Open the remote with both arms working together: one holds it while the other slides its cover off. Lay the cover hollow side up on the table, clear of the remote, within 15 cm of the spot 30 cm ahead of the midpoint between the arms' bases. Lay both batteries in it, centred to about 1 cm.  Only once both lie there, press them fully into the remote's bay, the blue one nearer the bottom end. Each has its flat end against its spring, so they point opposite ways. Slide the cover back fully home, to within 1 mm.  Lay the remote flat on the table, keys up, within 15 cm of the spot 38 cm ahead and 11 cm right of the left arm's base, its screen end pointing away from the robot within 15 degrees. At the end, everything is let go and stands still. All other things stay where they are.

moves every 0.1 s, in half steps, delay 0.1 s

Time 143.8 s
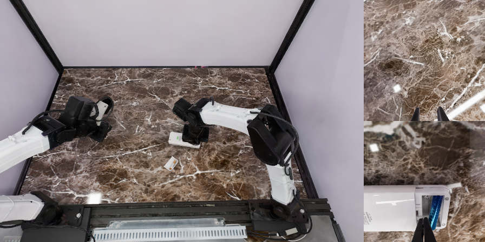C559 R519704345500600499599500483000 L435676350526582551589500454020

R505496497
R504498497
R502496498
R498494498
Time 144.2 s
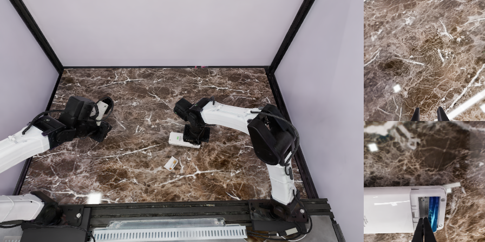C559 R520705345501600498598499482000 L435676350526582551589500454020

R498494498
R496494499
R496494501
R494494501
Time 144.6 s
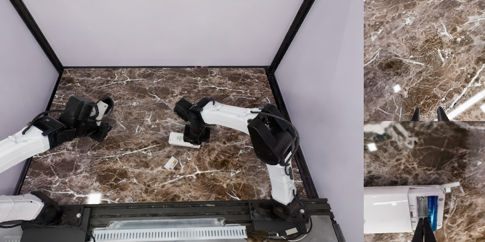C559 R520704345501600498598498482000 L435676350526582551589500454020

R496488501500498502500
R498484500
R498478502500496500500
R497474505
R501478506
R507486505
